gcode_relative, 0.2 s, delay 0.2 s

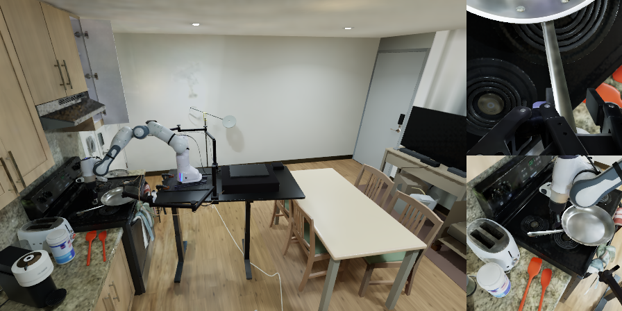R 671 262 192, -2 16 -99, -74 66 12, 40. Camera -328 1776 1212, -6 -91 -40, -100 6 0

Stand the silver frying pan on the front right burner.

G91 G1 X-1.1 Y-2.4 Z-11.1 A-0.5 B0.2 C0.9 S43.4
